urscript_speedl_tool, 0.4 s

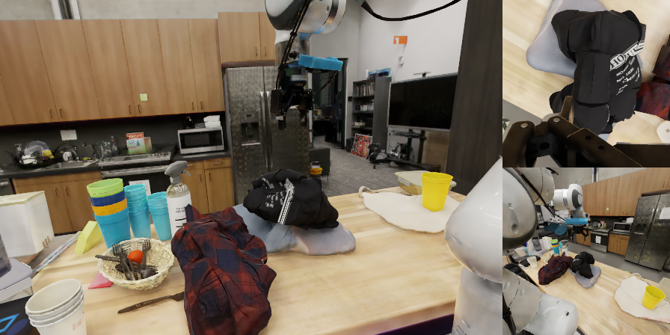R 111 72 674, -1 100 0, -74 -1 -68, 89. Camera 418, -2 25 97, 100 7 0

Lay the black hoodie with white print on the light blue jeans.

speedl(in_tool([-0.001, 0.000, 0.000, 0.00, 0.00, 0.00]), a=5)
rq_move(1)
